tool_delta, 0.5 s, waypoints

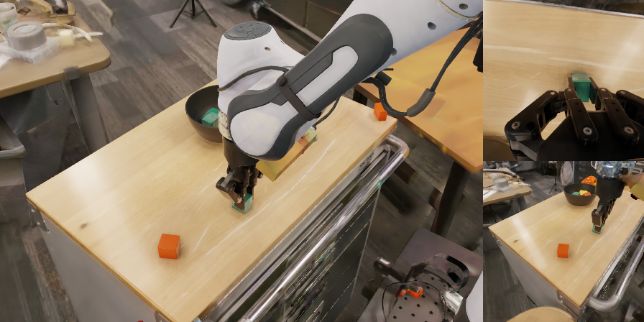R 3 661 641, 0 100 0, -57 0 -82, 24. Camera 686, 0 66 75, 100 0 0

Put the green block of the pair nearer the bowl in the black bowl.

R498499486499500501476
